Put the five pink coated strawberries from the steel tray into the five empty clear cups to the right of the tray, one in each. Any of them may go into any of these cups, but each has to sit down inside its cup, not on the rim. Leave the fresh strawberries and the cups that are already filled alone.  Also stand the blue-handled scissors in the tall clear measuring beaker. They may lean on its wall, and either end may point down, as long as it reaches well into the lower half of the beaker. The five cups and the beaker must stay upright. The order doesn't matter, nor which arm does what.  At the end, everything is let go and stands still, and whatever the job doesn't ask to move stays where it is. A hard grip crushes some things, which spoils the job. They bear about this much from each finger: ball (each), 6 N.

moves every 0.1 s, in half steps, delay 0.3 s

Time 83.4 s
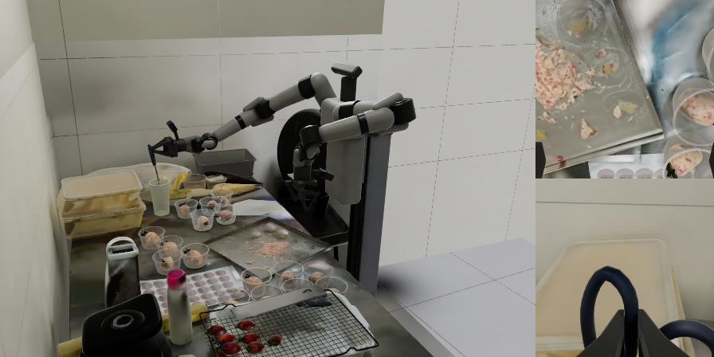C520 R378646731410504457457499590007e498609770 L526661623500600499534499406089e599579616

R506526500
R506534500
R509540499
R510538495
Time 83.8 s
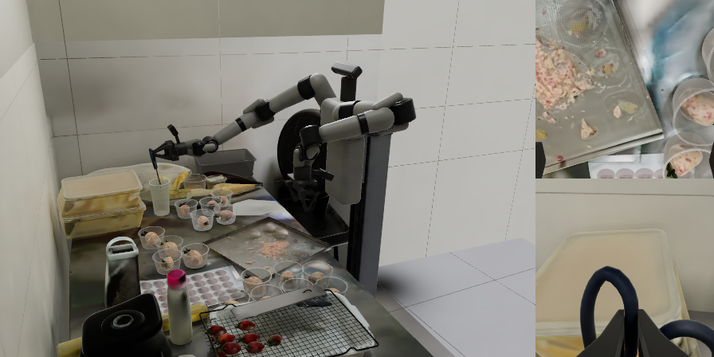C520 R379648732410504457457499590007e498611770 L526661623500600499534499406089e599579616

R508530494501502498493
R508530496
R503520497
R504522499
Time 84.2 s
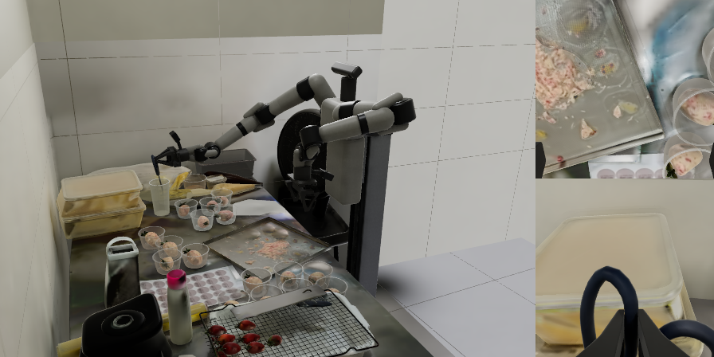C520 R381656732410505458458498591007e498614769 L526661623500600499534499406089e599579616

R505524498
R508528496
R508534494501500498493
R509532493
